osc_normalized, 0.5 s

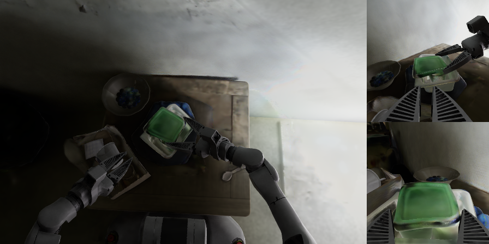R 551 11 85, 44 82 -35, 87 -49 -4, 119. L 406 181 167, 74 -50 -45, -60 -79 -12, 21. Camera 39 -41 1318, 41 2 -91, 5 -100 0

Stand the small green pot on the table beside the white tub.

[-0.010, -0.007, -0.001, 0.014, -0.001, 0.107, -1.00, 0.000, 0.000, 0.000, 0.000, 0.000, 0.000, 0.66]
